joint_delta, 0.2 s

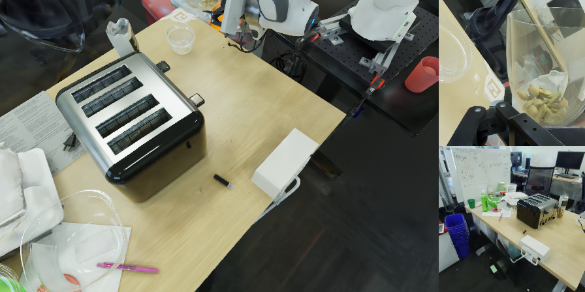R joints 41 64 -58 -140 -111 151 -37, 355 -393 149, 18 -96 -21, -52 -28 81, 74. Camera 831 204 632, -30 -34 -89, -75 66 1

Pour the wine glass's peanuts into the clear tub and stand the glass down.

R451565505560468522390491
